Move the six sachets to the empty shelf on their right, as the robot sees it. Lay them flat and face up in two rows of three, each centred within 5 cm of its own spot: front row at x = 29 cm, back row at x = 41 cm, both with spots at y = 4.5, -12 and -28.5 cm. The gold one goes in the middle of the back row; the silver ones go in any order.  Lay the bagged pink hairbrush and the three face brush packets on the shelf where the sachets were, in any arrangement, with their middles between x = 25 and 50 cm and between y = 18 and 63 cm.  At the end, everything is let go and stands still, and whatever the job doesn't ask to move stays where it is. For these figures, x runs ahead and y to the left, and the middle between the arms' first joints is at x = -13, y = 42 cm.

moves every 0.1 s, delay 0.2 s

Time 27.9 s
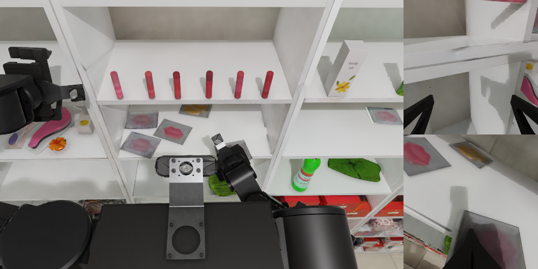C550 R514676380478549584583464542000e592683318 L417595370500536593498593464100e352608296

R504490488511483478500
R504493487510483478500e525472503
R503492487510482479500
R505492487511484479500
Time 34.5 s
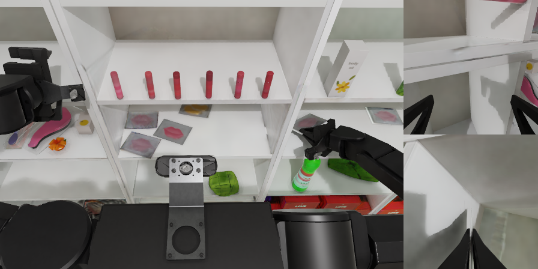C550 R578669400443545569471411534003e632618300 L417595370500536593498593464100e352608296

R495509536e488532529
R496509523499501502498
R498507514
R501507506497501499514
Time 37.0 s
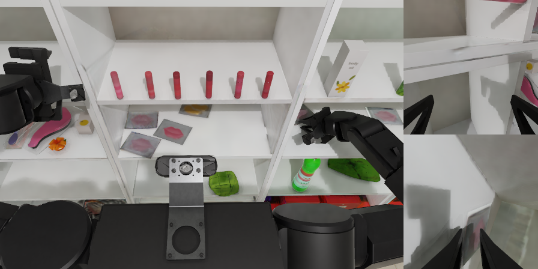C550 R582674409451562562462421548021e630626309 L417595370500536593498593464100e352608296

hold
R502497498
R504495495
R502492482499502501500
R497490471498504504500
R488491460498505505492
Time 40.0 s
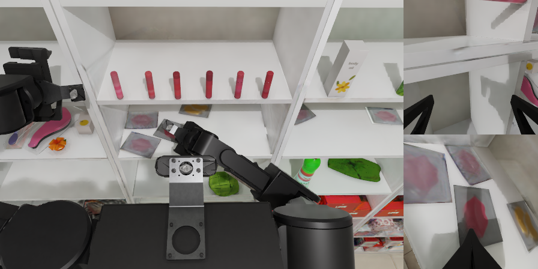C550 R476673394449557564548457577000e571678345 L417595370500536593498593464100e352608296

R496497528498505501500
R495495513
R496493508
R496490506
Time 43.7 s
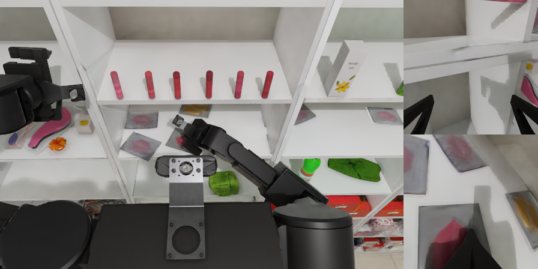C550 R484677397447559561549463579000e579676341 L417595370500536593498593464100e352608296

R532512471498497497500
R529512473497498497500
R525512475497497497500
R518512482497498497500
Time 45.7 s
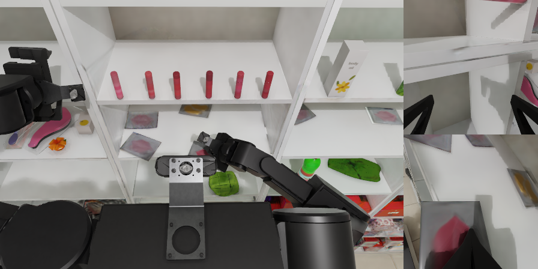C550 R500677384443558558542461582000e598672329 L417595370500536593498593464100e352608296

R502506504497501497500
R502497500498501498500
R502487497
R505486486509499493500
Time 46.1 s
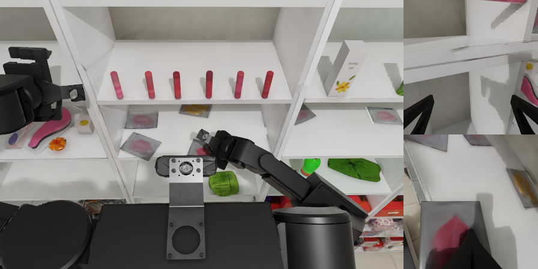C550 R500677386444560557542462582000e597671330 L417595370500536593498593464100e352608296

R507487478521497488500
R507494466521496484500
R507503460518496483500
R505501462517496482500
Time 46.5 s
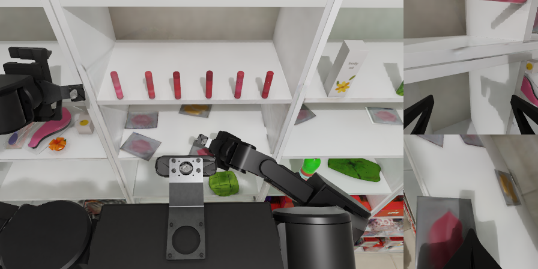C550 R504673383453556569538442572000e599671330 L417595370500536593498593464100e352608296

R507500464516498481500
R505499465516499480500
R505502464514499479500
R500505473514497487514
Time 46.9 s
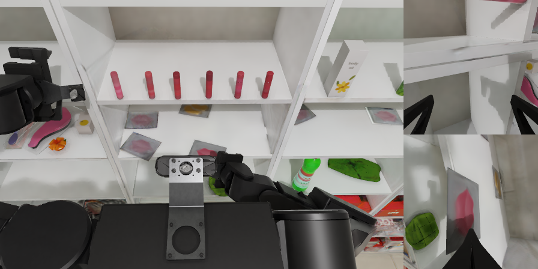C550 R509673372469545584517416551000e600672325 L417595370500536593498593464100e352608296

R496508484515495494513e502511473
R499518490515496494527e506509470
R503523494516499494517
R500521507510499495512
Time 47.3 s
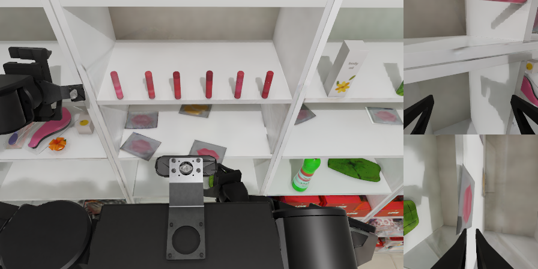C550 R510673365473525593501403526015e600676319 L417595370500536593498593464100e352608296

R496518519504499497500
R495505526504500499500
R494497528505501500500
R494494521504501501500
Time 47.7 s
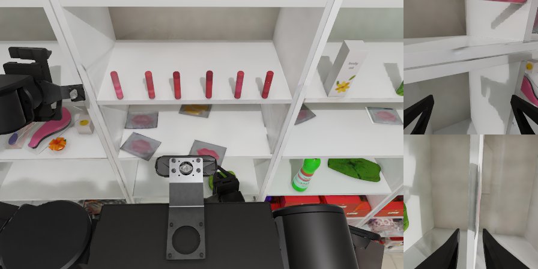C550 R509680367472514595496401513029e601677314 L417595370500536593498593464100e352608296

R497495516
R498495509502500501471
R498493506502500501471
R499493505502500501484
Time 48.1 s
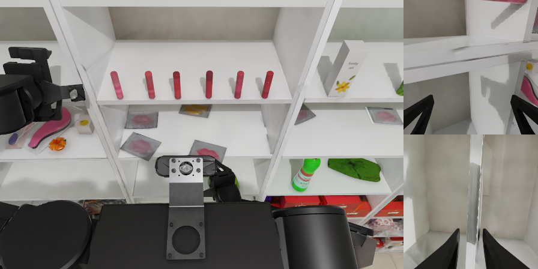C550 R507681373473511596496401511023e599678318 L417595370500536593498593464100e352608296

R499501503
R500502503
R500502503
R500499502
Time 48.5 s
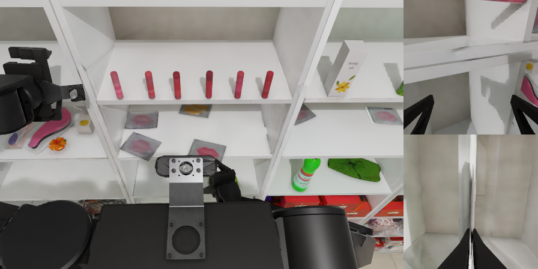C550 R507678374473508596498400508004e599678318 L417595370500536593498593464100e352608296

R500496501
R499489498
R499482495499500500497
R499480494
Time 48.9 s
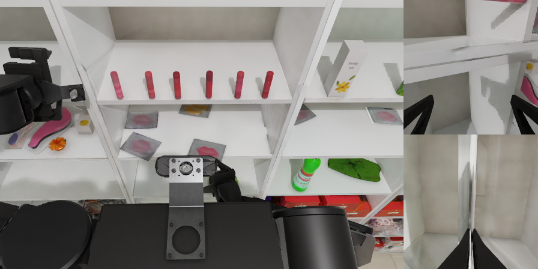C550 R507678375473509596497400509004e599677319 L417595370500536593498593464100e352608296

R498479494500499502497
R498483497501499503497
R498484499503499503497
R499489499502500502497
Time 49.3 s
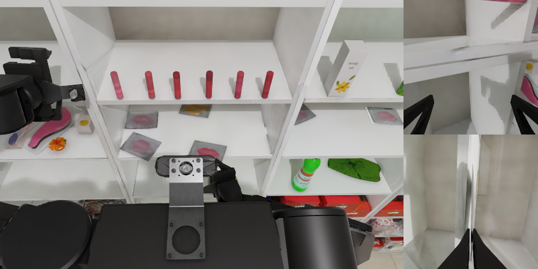C550 R508676373473514595494401513003e598677320 L417595370500536593498593464100e352608296

R499489500502500502497
R498488500503499503497
R498488500503499503497
R499491499
R499494500
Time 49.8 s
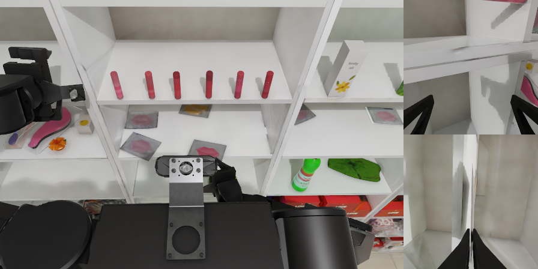C550 R507674373473513595495401512003e598677320 L417595370500536593498593464100e352608296

R499497500
hold
hold
hold
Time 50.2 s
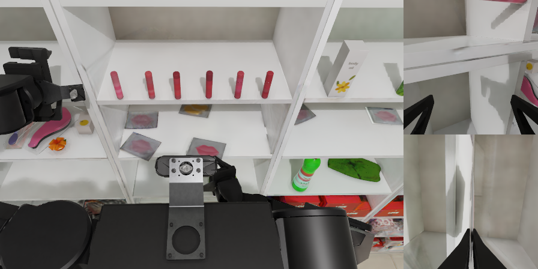C550 R507673373472512595496401511003e599676320 L417595370500536593498593464100e352608296

R506500494499499500498
R511499488499498500498
R527500473498495499498
R539503461497492497498
R550506453495492495498
R551504454494492496498
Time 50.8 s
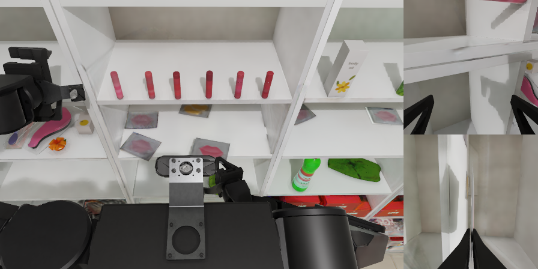C550 R513669368467509594498400509003e607669316 L417595370500536593498593464100e352608296

R554505461494492496498
R558508469494494495498
R563511479494497493498
R566516484493498493498
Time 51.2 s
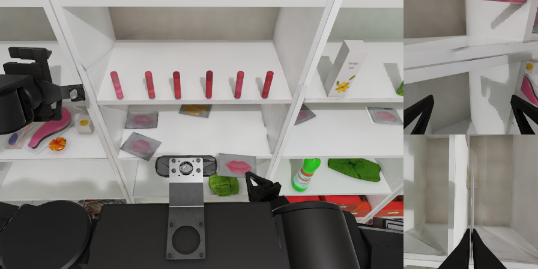C550 R533666354456510589498401510003e627640302 L417595370500536593498593464100e352608296

R570516490493499493498
R574518494493500492498
R575516500494500491498
R576515504493500491498
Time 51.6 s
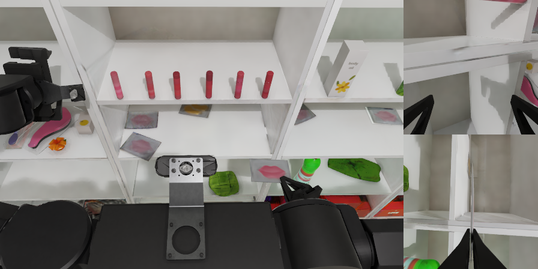C550 R556664350452513587497401513003e632607299 L417595370500536593498593464100e352608296

R569511514494500492498
R563510522495499492498
R541505539497498494498
R526502552498499494498
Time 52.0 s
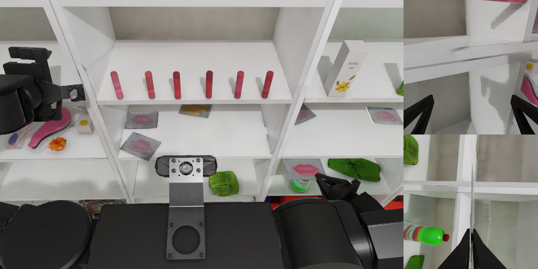C550 R581667355451521585493402520003e630592301 L417595370500536593498593464100e352608296

R512498556500499497498
R507500556501499499498
R507503548502500499498
R509505540502502498498
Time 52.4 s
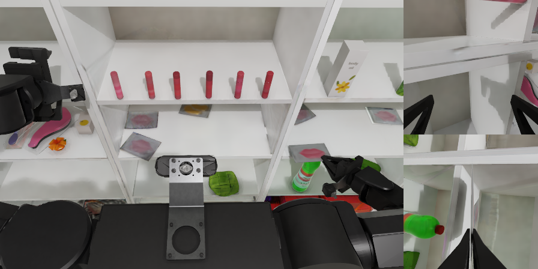C550 R588670374450529582487404526003e630593299 L417595370500536593498593464100e352608296

R508507524
R507502515
R507503505497501497514
R506504501494501496505
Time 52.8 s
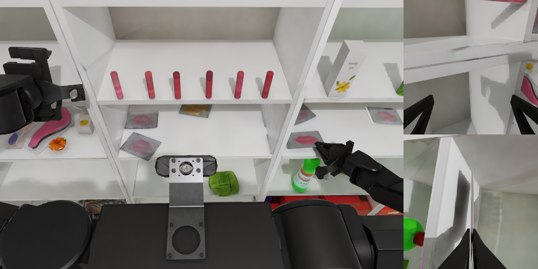C550 R589672387450528582486404525003e633605296 L417595370500536593498593464100e352608296

R506505497489500493512
R506503495485500490507
R508496492489500492511
R509493487494499495507
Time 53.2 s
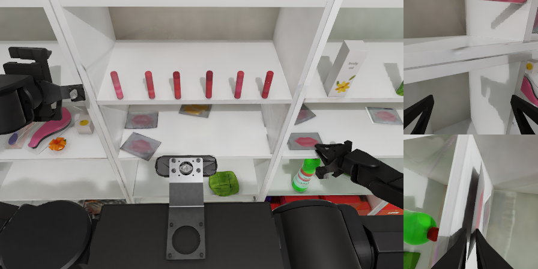C550 R590676386453543577479410538013e632604295 L417595370500536593498593464100e352608296

R512499482495500497505
R514503478496501498500
R510509479496500498500
R508511481495500498500
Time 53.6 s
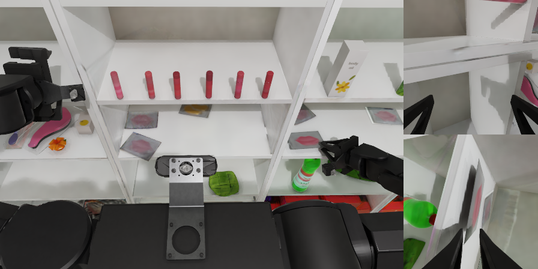C550 R593671384455548575474413541021e631595295 L417595370500536593498593464100e352608296

R505509488496500499500e497490506
R504508491496500499500
R503507494496500499500
R503501498
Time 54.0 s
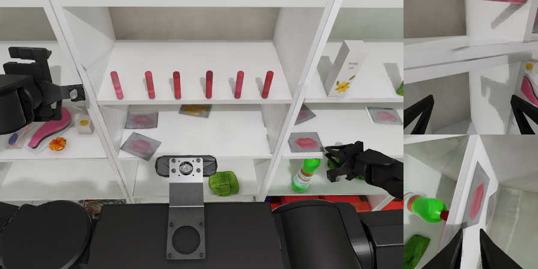C550 R595673379456551574474414543021e630590296 L417595370500536593498593464100e352608296

R503502497
R504503497
R503504497
R502502498
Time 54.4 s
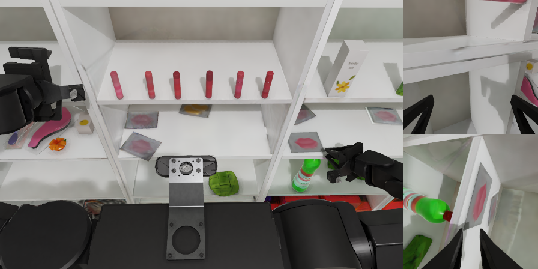C550 R595673379456551573473414544021e630590296 L417595370500536593498593464100e352608296

R502501499
hold
hold
hold
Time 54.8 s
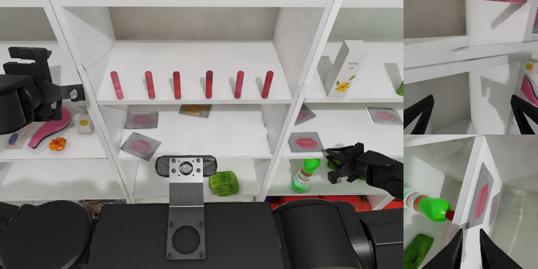C550 R596674379456552573473415545021e629589297 L417595370500536593498593464100e352608296

R502498496
R504495493
R491493486498501501492
R474492479496501503492
R447493478496498505489
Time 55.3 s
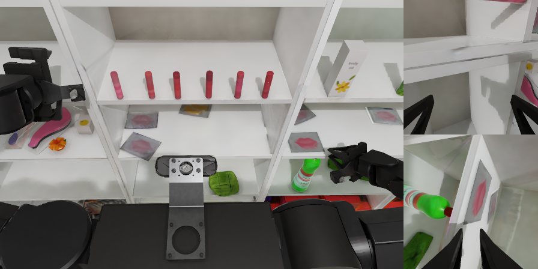C550 R597672378457552574473415545020e629586297 L417595370500536593498593464100e352608296

R436495481496498506494
R425496486497497508491
R420495490499497508500
R420495493500496508500
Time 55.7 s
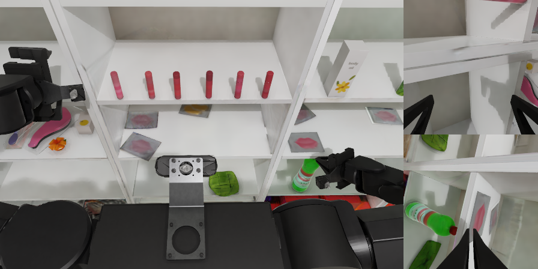C550 R582671370458556571476417551002e628584297 L417595370500536593498593464100e352608296

R423494495501496508500
R428491501502497508500
R430488506503497508500
R430481515506498507500
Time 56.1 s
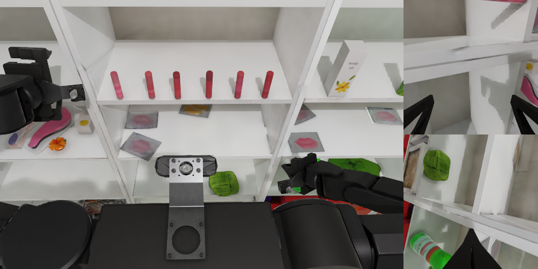C550 R556674366455559567478420556000e632607296 L417595370500536593498593464100e352608296

R430485515503498506500
R428490514501497505500
R430493514500496504500
R432495517500497503500
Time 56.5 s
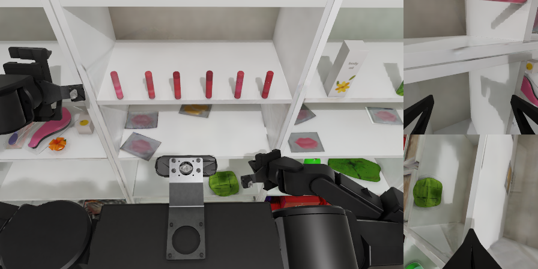C550 R531672369453557567482419556000e624646306 L417595370500536593498593464100e352608296

R436498520499499501500
R436499520497498501500
R437499521498498501500e435525551
R441500522498499500500e437518544
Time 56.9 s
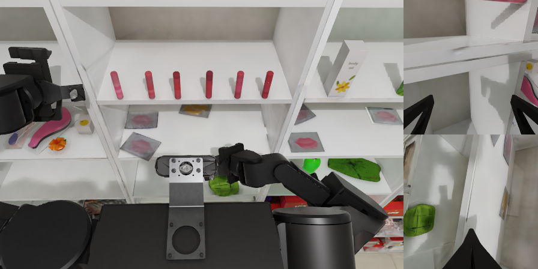C550 R506672373451558564482421558000e602666329 L417595370500536593498593464100e352608296

R441500520497499500500
R444499522498499498500
R445499521498499499500
R446500520497499499500
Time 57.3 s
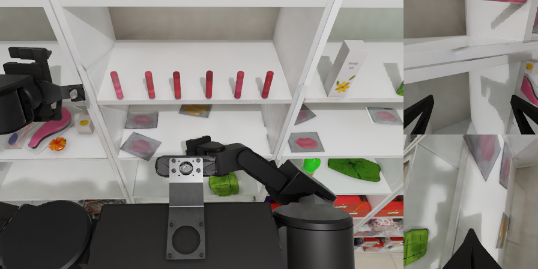C550 R484673380450561561482423562000e579673344 L417595370500536593498593464100e352608296

R449500520498500498500
R452498519499500498500
R456498517499500498500
R468498513
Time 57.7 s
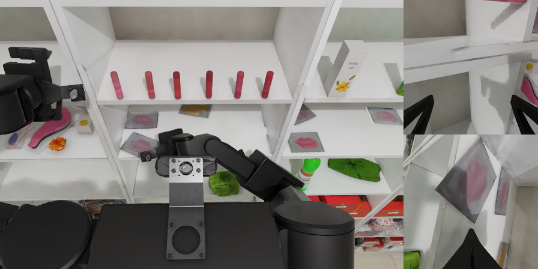C550 R464674385450565558480427565000e560673353 L417595370500536593498593464100e352608296

R478497510
R489496506e492488510
R493494503e496489509
R496492503
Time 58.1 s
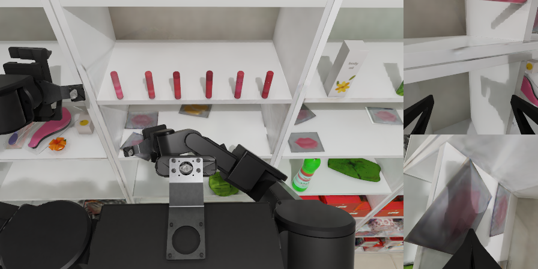C550 R454676389452567557479429567000e550671357 L417595370500536593498593464100e352608296

R497494502
R497495502
R497495502
R498496502
R499497501
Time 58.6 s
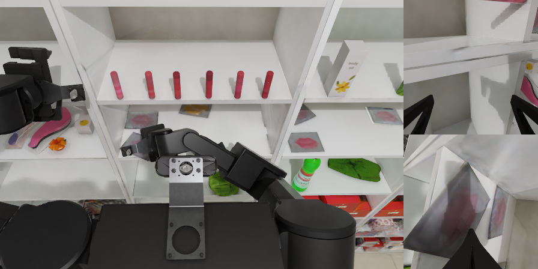C550 R453675389452566557479428566000e549669358 L417595370500536593498593464100e352608296

R498498500
R498499500
hold
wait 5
R500501500
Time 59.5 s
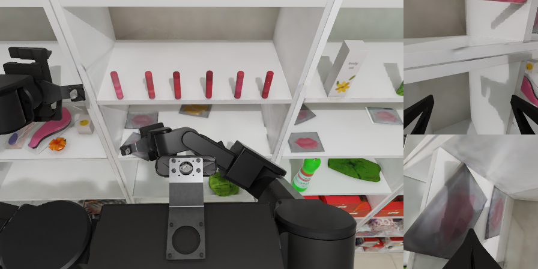C550 R453674389452566558478427565000e549669359 L417595370500536593498593464100e352608296

R500503500
R500508500
R501513501
R502518500
R504520500
R505520498497501499500
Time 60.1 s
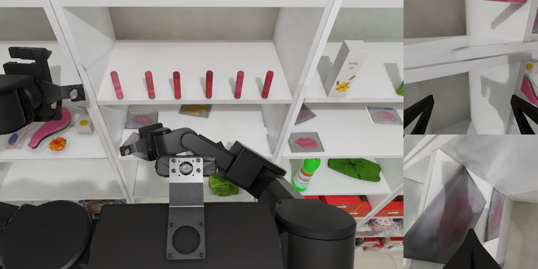C550 R452675390451564558479426564000e549669359 L417595370500536593498593464100e352608296

R506519498497501499500
R506514500498502499500
R507512500498502498500
R507511499e506501498
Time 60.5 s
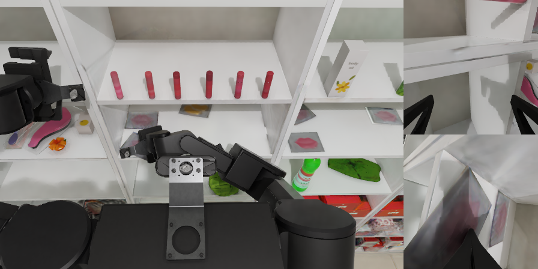C550 R451677390450564558479426564000e549670358 L417595370500536593498593464100e352608296

R506511499
R509511499
R512512499
R518510500
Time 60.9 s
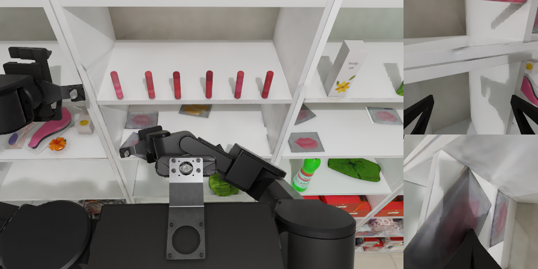C550 R451677390450564558480426565000e549670358 L417595370500536593498593464100e352608296

R522510499
R525510494
R526510489499500498500
R519510480500499499500
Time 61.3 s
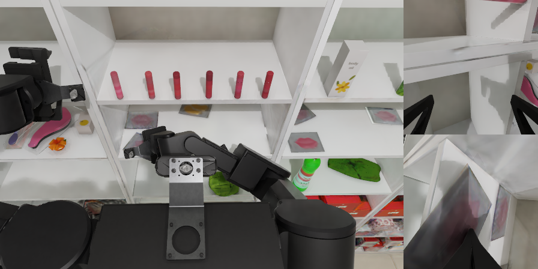C550 R455677390450564558479426564000e552670358 L417595370500536593498593464100e352608296

R513510473500499499500
R506510476
R504510481499498499500
R505511490
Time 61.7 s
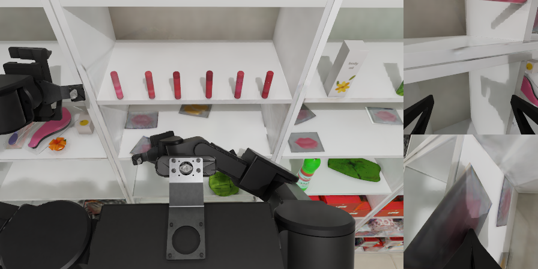C550 R460677384450563559479425562000e558671355 L417595370500536593498593464100e352608296

R505511493
R505511495
R504510495
R504510495
